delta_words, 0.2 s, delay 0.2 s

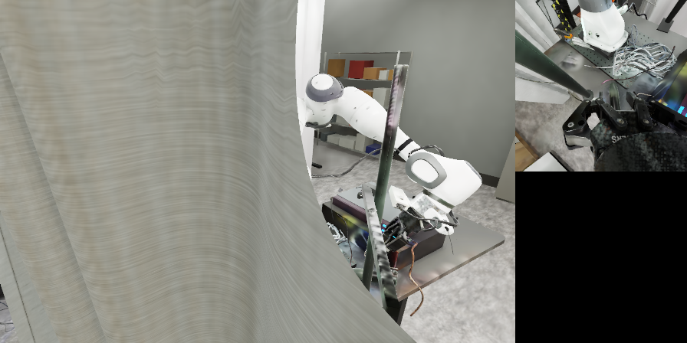R 397 565 744, -55 83 13, 34 8 94, 59. Camera 728, 0 38 93, 100 0 0

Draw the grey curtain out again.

R left 25 up 113 away 29 tipnear 18 cw 7 tipleft 9 close 1
